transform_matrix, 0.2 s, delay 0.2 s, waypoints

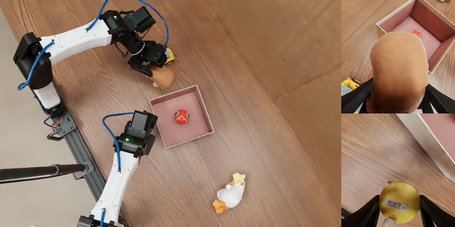R 229 -9 106, 6 15 -99, 61 -79 -9, 49. L 394 168 168, 24 -63 -74, -85 -50 16, 55. Camera 282 -126 1129, 8 14 -99, 87 -49 1
right matrix: 0.792 0.608 0.056 0.229 0.595 -0.789 0.152 -0.009 0.137 -0.087 -0.987 0.106; gripper: 0.049
left matrix: 0.467 -0.851 0.238 0.394 -0.590 -0.501 -0.633 0.168 0.658 0.155 -0.737 0.168; gripper: 0.055

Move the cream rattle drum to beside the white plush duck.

right matrix: 0.762 0.647 0.034 0.222 0.627 -0.750 0.213 -0.030 0.163 -0.141 -0.977 0.111; gripper: 0.006
left matrix: 0.434 -0.865 0.251 0.354 -0.569 -0.479 -0.669 0.185 0.699 0.147 -0.700 0.155; gripper: 0.018
